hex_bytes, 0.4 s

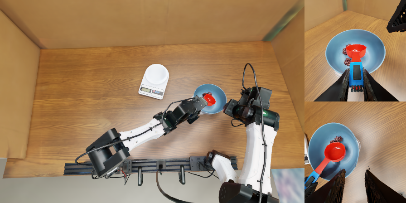R 341 710 219, 0 91 41, 88 20 -44, 31. L 208 736 239, 73 49 48, 55 -1 -83, 20. Camera 908, -2 94 34, 100 2 0

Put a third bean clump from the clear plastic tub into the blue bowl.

800800800800800800A487F180B802800800800E9E
